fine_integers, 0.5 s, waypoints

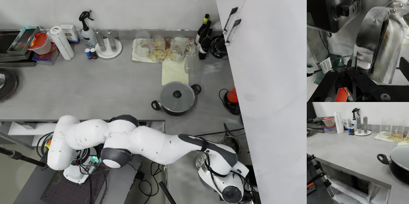R 200 -790 249, 50 -16 -85, -32 88 -35, 70. Camera -99 -479 1332, 43 16 -89, 35 -94 0
19974,-78974,24851,-5526,25802,-3726,6982

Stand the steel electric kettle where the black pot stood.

24746,-81558,20330,-5337,25875,-4125,6994
